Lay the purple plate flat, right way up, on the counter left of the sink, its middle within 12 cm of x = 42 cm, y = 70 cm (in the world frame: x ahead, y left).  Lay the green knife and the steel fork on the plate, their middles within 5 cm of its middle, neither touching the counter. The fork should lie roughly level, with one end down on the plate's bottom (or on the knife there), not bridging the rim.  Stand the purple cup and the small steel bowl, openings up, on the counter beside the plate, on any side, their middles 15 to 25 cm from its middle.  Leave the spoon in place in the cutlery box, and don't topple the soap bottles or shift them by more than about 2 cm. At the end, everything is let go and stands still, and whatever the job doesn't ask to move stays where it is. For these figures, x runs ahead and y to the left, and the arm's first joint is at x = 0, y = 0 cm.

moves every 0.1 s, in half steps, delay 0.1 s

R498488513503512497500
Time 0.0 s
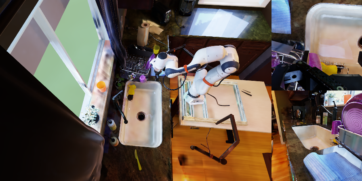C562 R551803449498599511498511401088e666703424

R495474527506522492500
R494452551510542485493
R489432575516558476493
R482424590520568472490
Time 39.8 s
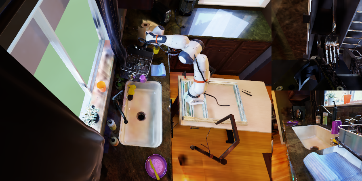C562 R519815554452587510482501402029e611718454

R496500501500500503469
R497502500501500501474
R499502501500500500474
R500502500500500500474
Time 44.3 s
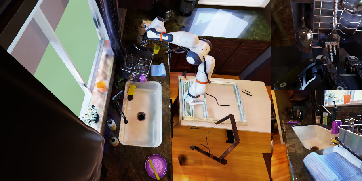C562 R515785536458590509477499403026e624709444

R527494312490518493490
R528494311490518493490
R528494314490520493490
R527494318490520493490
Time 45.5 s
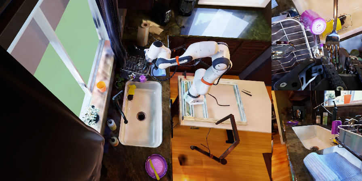C562 R521787451477597501452490413026e653701428

R527512335490522487490
R527514335489520486490
R525516334489520486490
R524516332486522486490
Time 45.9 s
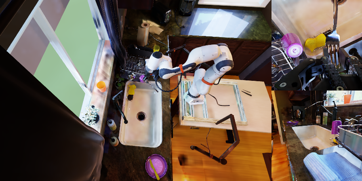C562 R525790422484599500443491418026e654701425

R523518328483522486490
R521524326483522486490
R517528325485522484490
R514532325483522483490
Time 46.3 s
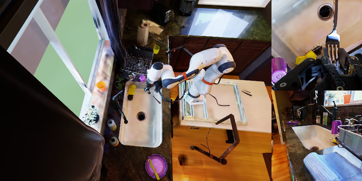C562 R529793399488599496436490423026e653702423

R511530322483522483490
R507530320482522481490
R504532320482522481490
R503534316482522481490
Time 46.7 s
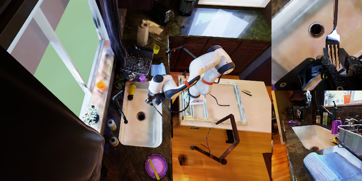C562 R534799374495600492429490430026e647702419

R502536315483522483490
R500540313482522484490
R499542312480522483490
R500544310480522483490
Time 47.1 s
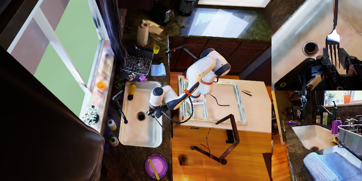C562 R538805345501599486422492437026e636704415

R500546310480522483490
R502548309480522483490
R502550309480522483490
R500550310482522481490
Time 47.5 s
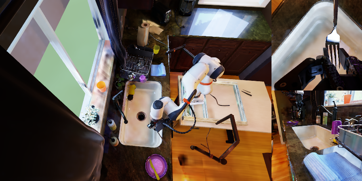C562 R542812323505598480418493444026e625708409

R500552310483522483490
R497552310483522483490
R496554312485522484490
R496556312486522483490
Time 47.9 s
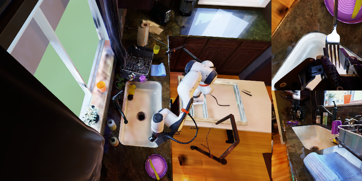C562 R547820294511595472412496452026e613717398

R494560313486522483490
R490582334489520486490
R485604355489518489490
R478618399492514491490
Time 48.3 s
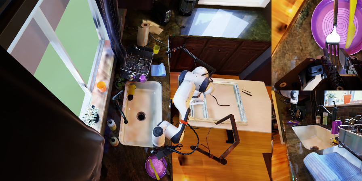C562 R551831271515593467409499458026e604729388

R473620435494512494490
R468600464497510497490
R469578480499508499490
R471554487497508500490
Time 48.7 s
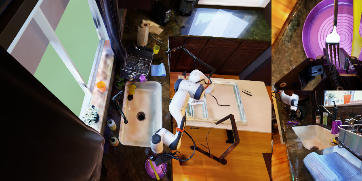C562 R550846267516593466408501460026e600738382

R473540490497506500490
R475536494
R476536498
R477528497
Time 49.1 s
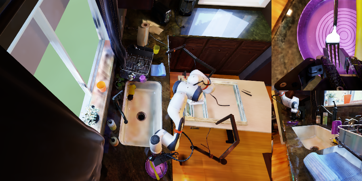C562 R549851267516592465408501461026e598741380

R479520495
R480512494
R480506494
R483504494
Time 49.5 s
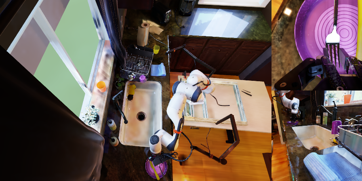C562 R548853267515592465408501462026e597743380

R489504494
R496504496
R500502497
hold
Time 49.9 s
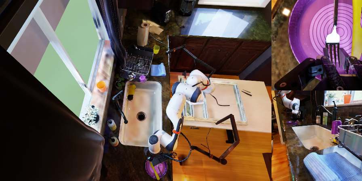C562 R546854266515592464407500462026e597744379

hold
hold
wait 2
R501498501500500500514
R501496501500500500514
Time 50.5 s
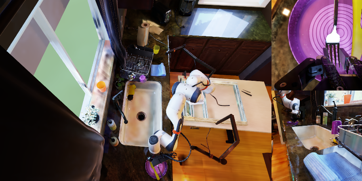C562 R546854266515592464407500462026e597744379

R500496503500500500514
R501494504500500500507
R503474509
R503454511
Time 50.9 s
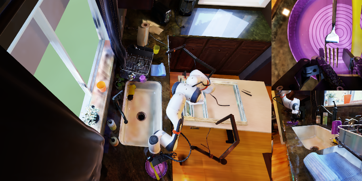C562 R546853266514592464407500462040e597743380

R501420530504500499500
R503394550507500499500
R497394598523498500506
R491404640537498501506
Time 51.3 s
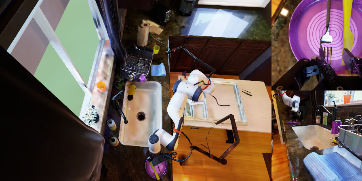C562 R544842268513593465408498461041e599738382

R483430678549496502510
R476452699558496508505
R473468707562496509510
R474476706563498511506
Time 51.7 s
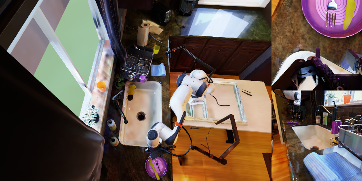C562 R538832292511599488409505458051e604729387

R474476700563498511512
R474474698563496511507
R473472696563496511512
R470472696562496512505
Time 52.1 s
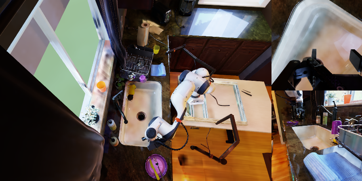C562 R531828320506598519410514458065e607725390

R469474695562496512510
R469474695562494512505
R467478693563494514512
R467480693563492514507
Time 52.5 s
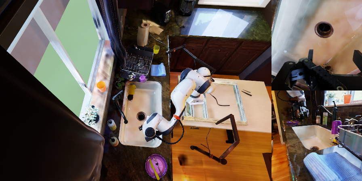C562 R524825347500588547410521461075e608723391

R466482692563492511511
R466484689563492511505
R463486686562492512506
R460490683562492512500
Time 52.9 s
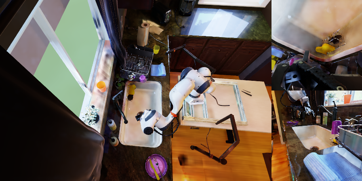C562 R517823375493570571411527465087e607723392

R458496680562492512500
R455502677563492511500
R452508675565492512500
R449512672565490512500
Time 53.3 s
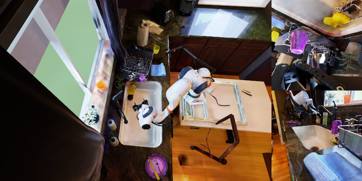C562 R508823406487542590410533471088e603726392

R446516669563490514500
R446518666562490512500
R447520655558490511500
R447522646556490509500
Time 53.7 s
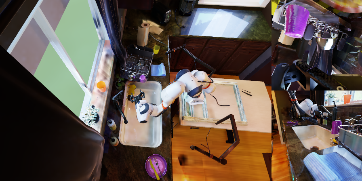C562 R501825429482516597409535477088e597733391

R451522622549492508500
R456520604544492508500
R462516573534492506500
R465514550525494506500
